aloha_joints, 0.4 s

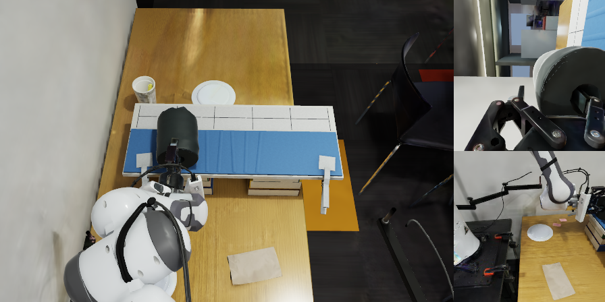R joints 41 42 -24 -118 -150 118 91, 732 134 273, 100 -8 0, 0 -2 -100, 77. Camera -24 -15 1369, 56 -1 -83, -1 -100 0
[0.717, 0.731, -0.416, -2.052, -2.626, 2.057, 1.580, 0.87]

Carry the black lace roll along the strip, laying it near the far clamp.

[0.714, 0.766, -0.422, -2.009, -2.636, 2.081, 1.609, 0.19]
